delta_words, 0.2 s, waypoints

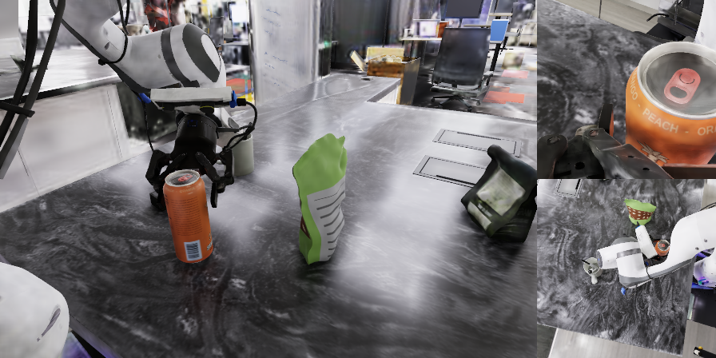R -145 300 483, -3 50 -86, -100 -1 3, 84. Camera 409, -1 47 88, 100 3 0

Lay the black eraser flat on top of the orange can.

R right 1 up 19 away 25 tipaway 0 open 5
